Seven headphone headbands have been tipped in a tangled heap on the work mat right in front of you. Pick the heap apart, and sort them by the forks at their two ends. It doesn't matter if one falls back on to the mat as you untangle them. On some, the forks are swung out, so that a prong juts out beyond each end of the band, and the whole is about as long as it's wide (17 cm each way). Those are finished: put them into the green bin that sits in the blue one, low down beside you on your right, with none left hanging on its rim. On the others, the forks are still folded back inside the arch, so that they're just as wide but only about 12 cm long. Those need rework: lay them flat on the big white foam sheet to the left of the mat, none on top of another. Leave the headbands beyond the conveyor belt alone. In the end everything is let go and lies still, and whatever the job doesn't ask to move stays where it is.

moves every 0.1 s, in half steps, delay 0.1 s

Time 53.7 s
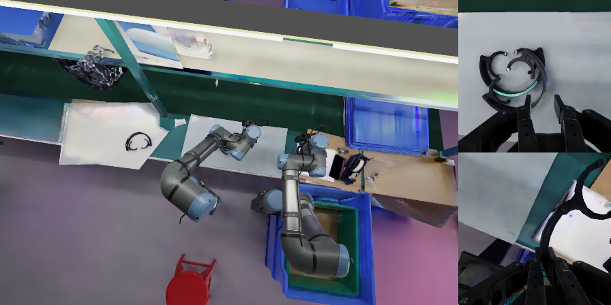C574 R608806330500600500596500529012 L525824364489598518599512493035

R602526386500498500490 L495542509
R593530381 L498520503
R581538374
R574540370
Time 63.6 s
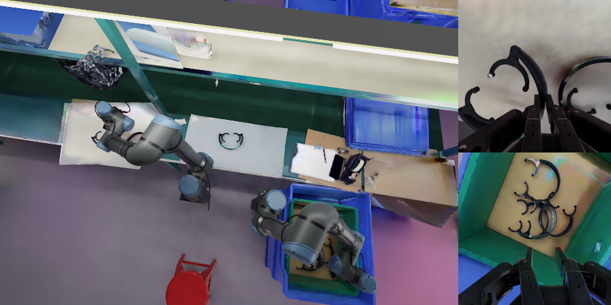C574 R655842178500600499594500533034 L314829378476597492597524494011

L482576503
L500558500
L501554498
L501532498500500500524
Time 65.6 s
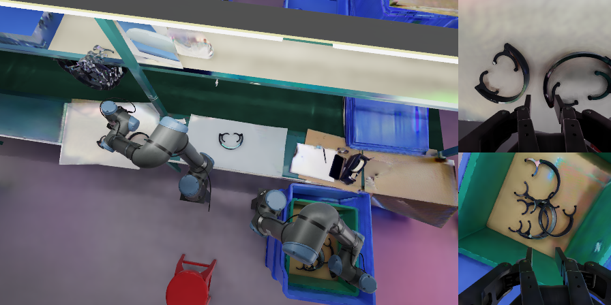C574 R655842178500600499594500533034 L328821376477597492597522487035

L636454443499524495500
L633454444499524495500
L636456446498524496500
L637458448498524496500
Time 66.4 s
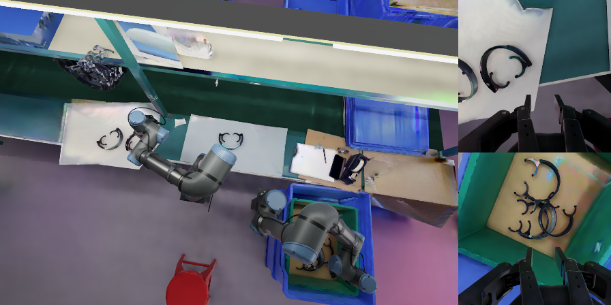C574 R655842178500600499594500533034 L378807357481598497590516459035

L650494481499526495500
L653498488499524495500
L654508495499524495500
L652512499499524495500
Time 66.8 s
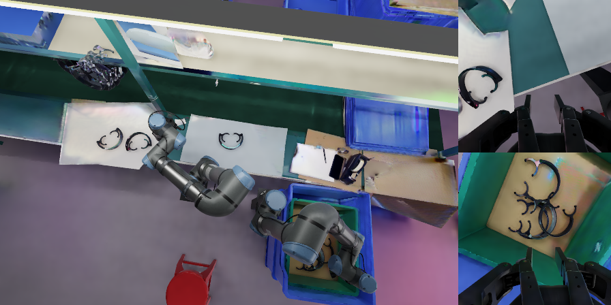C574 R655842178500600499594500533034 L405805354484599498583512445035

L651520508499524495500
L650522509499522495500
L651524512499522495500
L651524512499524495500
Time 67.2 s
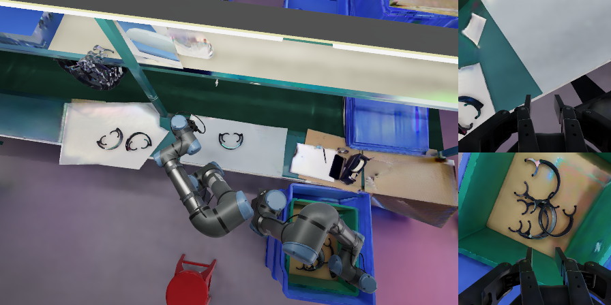C574 R655842178500600499594500533034 L433809356488599500574509433035

L651526512497524494500
L651526512497524494500
L651524512499522495500
L650522514500522496500
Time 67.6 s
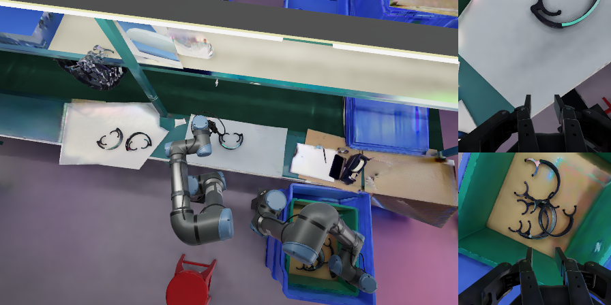C574 R655842178500600499594500533034 L460813358492600500563505423035

L650524514499522495500
L650526514499524495500
L648532513499524495500
L645538513499524495500
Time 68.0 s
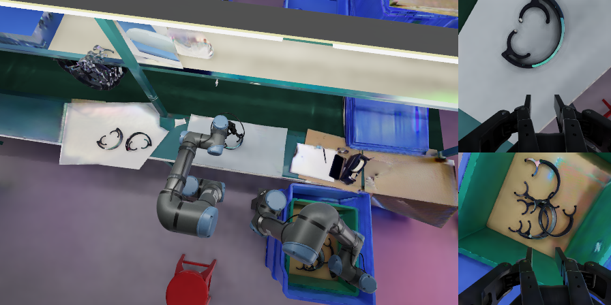C574 R655842178500600499594500533034 L488818360495600500551503414035

L626558511498520496500
L605576511499516497500
L555580505501508498500
L522572502
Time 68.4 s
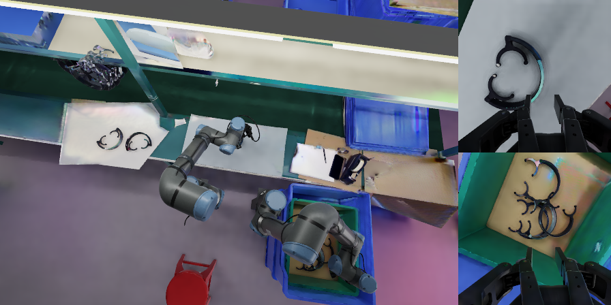C574 R655842178500600499594500533034 L509829363497600500541501409035

L498542496
L498518499
hold
hold
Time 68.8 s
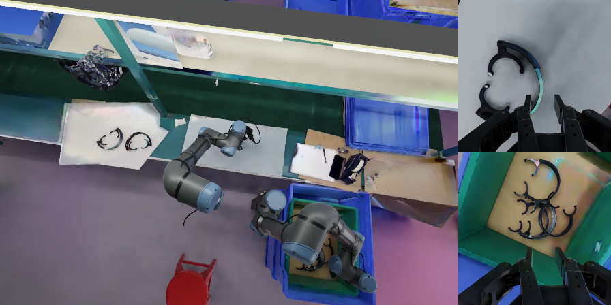C574 R655842178500600499594500533034 L511836363498600500540501409035

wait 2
L500522500490502501500
L502544501481502501500
L501556503484502500500
L500552500493500500500
L499548497
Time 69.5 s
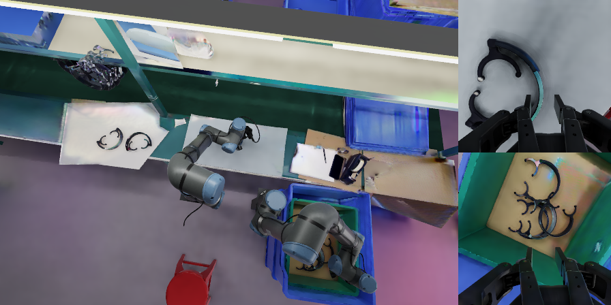C574 R655842178500600499594500533034 L511843363497600492539494408035

L500548496
L499532497500500500466
L498518499500500500466
L500504500500500500467
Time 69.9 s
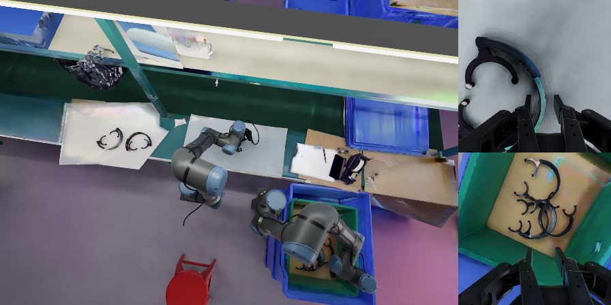C574 R655842178500600499594500533034 L511850362497600492540494408026

L500502500500500500482
L500502500500500500493
L500502500500500500493
L500474500500500500493
L500446500
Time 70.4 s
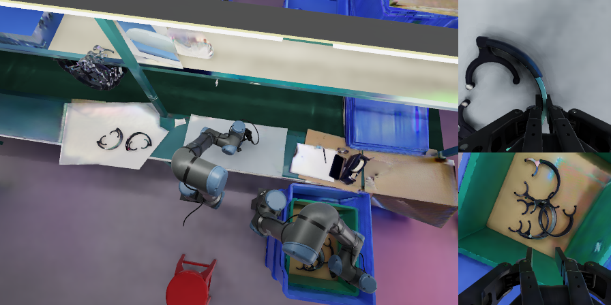C574 R655842178500600499594500533034 L511851362497600492540494408008

L496418502
L491412504503500499493
L471406506506500497493
L454402510512500495493
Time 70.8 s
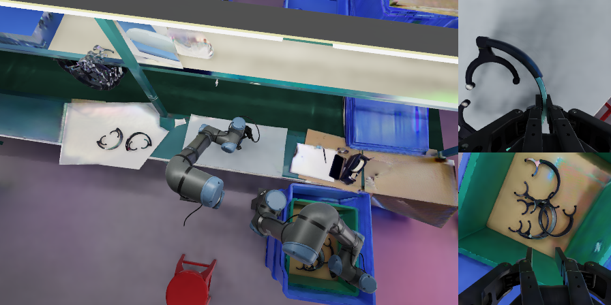C574 R655842178500600499594500533034 L509837362497600492540494408008

L450416510512500495493
L458436508511500497493
L476468505
L489486503
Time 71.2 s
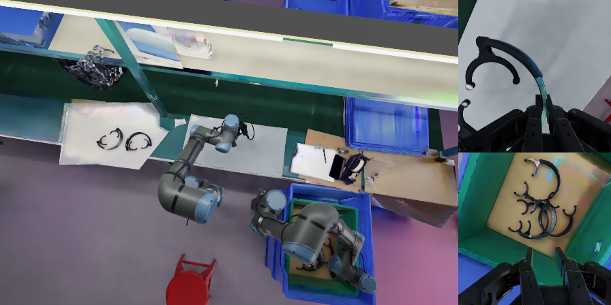C574 R655842178500600499594500533034 L502823364500600499539499408008

hold
hold
L467500504
L436498506
L387496510499502502493
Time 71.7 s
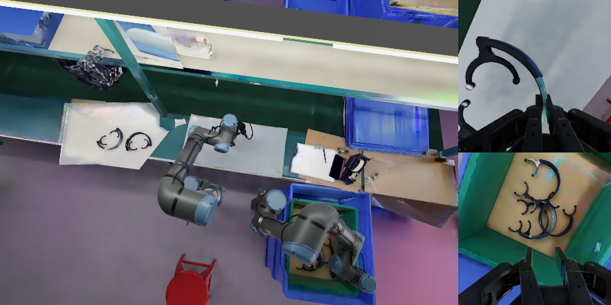C574 R655842178500600499594500533034 L498822364500600500539500408008

L365496513
L344496517
L344496517
L342496516500502500493
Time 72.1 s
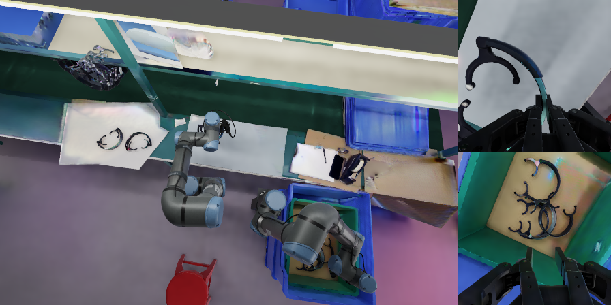C574 R655842178500600499594500533034 L473821367499600499539500408008

L342496516
L342496516499502502493
L342496516
L342494516499502502493
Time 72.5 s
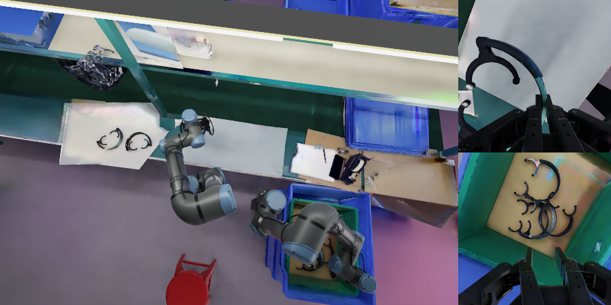C574 R655842178500600499594500533034 L444821370499600499538499407008

L341494518
L341494518501502503493
L340496515
L341498513501502503493
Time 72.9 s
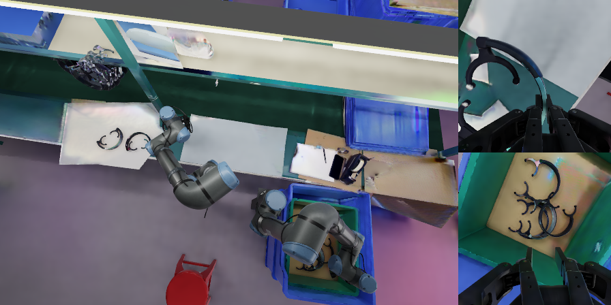C574 R655842178500600499594500533034 L416820373498600499537500407008

L341500511
L340500508
L339502505499502502493
L340502504
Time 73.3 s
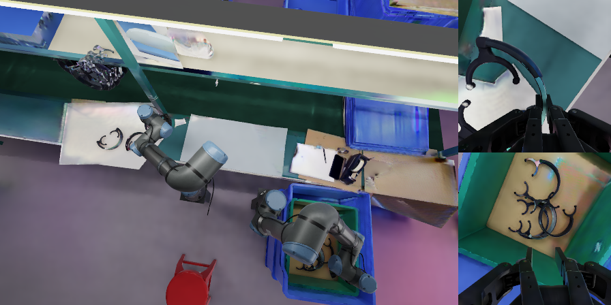C574 R655842178500600499594500533034 L390820374497600499536500407008

L340504504
L340506499499502502493
L340508499
L341508495
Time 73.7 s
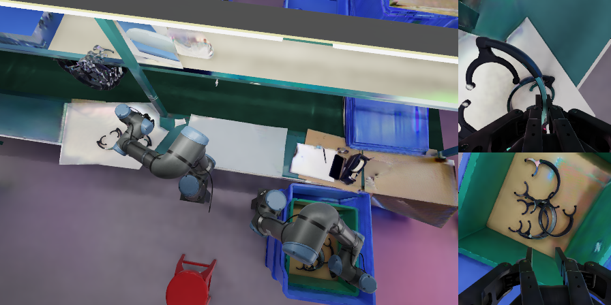C574 R655842178500600499594500533034 L357821375496600498535499406008

L338508495
L341510495500502500493
L340510496
L343510496499502502493
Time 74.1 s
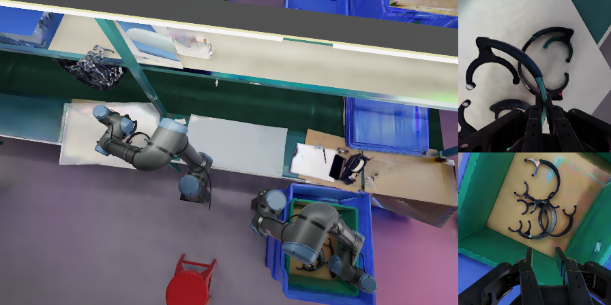C574 R655842178500600499594500533034 L328823374496600498534499406008

L341508495
L343510496499502502493
L341508495
L341510495502502501493
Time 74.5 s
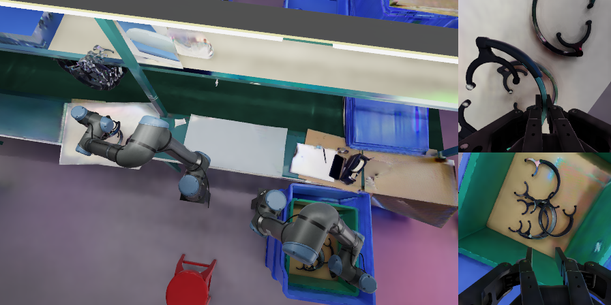C574 R655842178500600499594500533034 L299824373495600497533499406008

L341510495501502503493
L341514495
L343516496
L371548494
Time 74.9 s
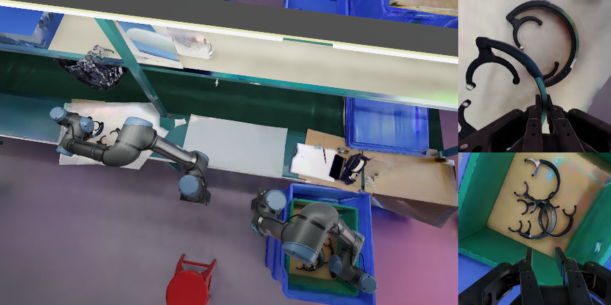C574 R655842178500600499594500533034 L270826372493600498532500405008

L403580496500502500493
L453592498
L478578501
L500560500
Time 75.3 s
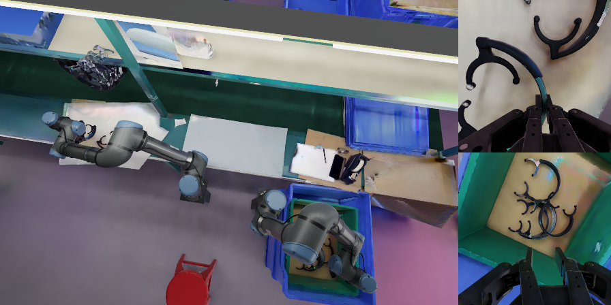C574 R655842178500600499594500533034 L254839371493600498531500405008

L502556501
L502534501500500500527
L502520501500500500527
L500506500500500500527
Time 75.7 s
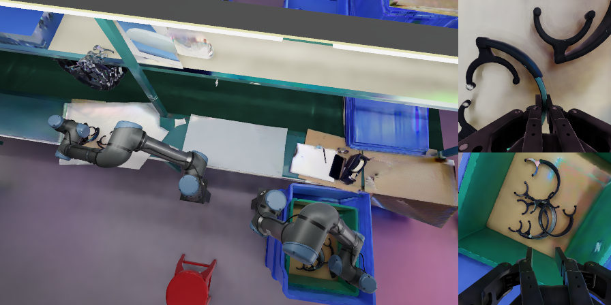C574 R655842178500600499594500533034 L254847371493600498531500405013

L500504500500500500515
hold
hold
hold
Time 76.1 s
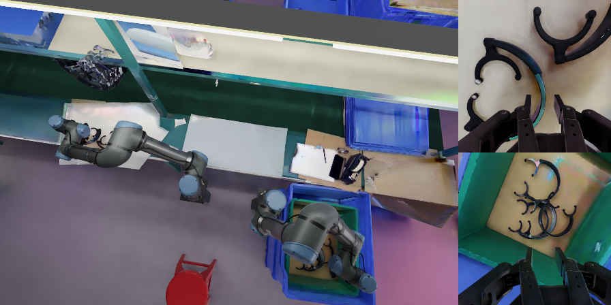C574 R655842178500600499594500533034 L254847371493600498531500405035

L502476501
L503450502
L503404502
L502376504
L502364504
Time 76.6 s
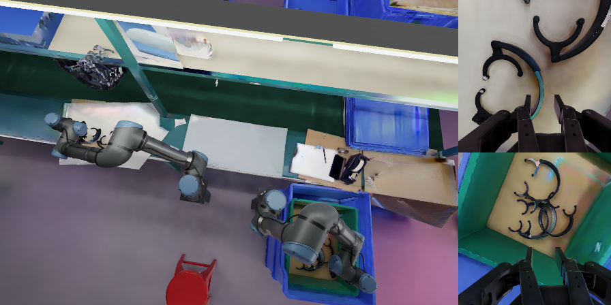C574 R655842178500600499594500533034 L255838372494600498531500405035

L504368505
L503394502
L503416502
L502456501
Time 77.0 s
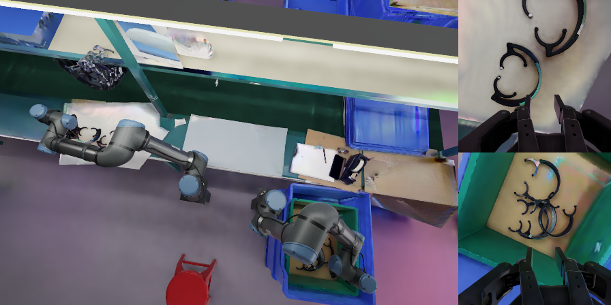C574 R655842178500600499594500533034 L256817372494600498531500405035

L499476502
L500494500
L500494500
L500496500
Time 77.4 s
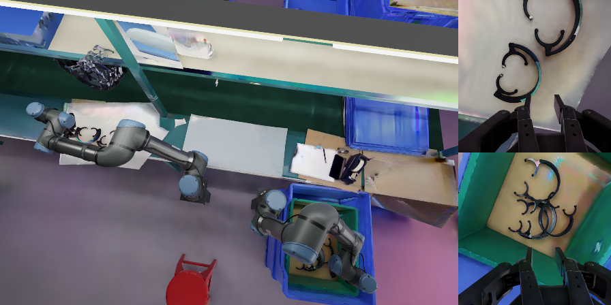C574 R655842178500600499594500533034 L256813372494600498531500405035

L500494500
L500494500
hold
hold
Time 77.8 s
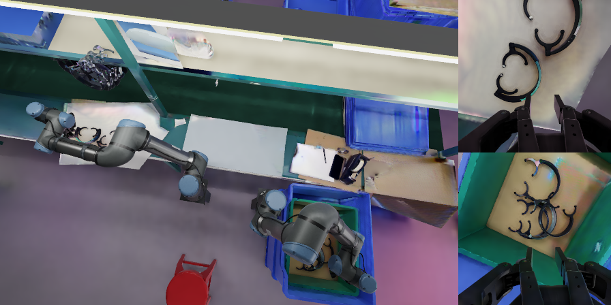C574 R655842178500600499594500533034 L256813372493600498531500405035

hold
hold
hold
hold
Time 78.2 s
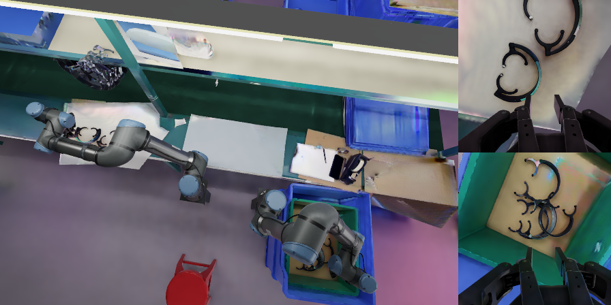C574 R655842178500600499594500533034 L256813372493600498531500405035

hold
hold
hold
hold
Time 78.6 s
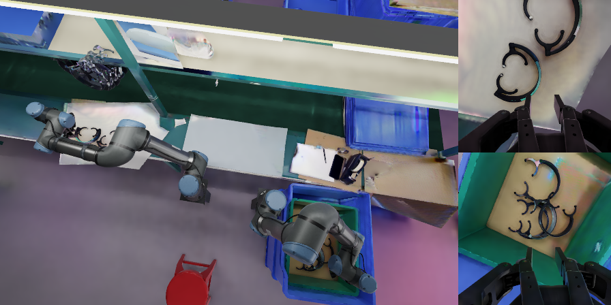C574 R655842178500600499594500533034 L256813372493600498531500405035

hold
hold
hold
hold
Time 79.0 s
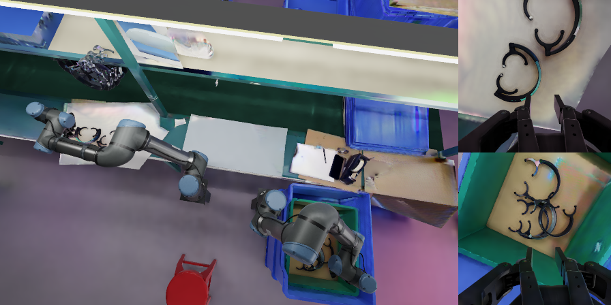C574 R655842178500600499594500533034 L256813372493600498531500405035

done
